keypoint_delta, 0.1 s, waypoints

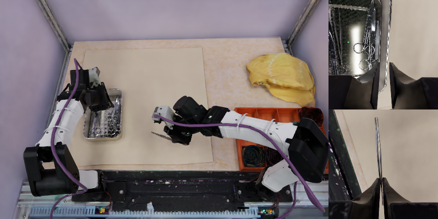R 7 845 334, -62 78 9, 26 10 96, 3. L -248 834 479, 23 81 54, 94 -33 10, 13. Camera 960, -3 88 48, 100 3 0

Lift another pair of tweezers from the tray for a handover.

R510534485566539484556535477 L464517497456530470461514472
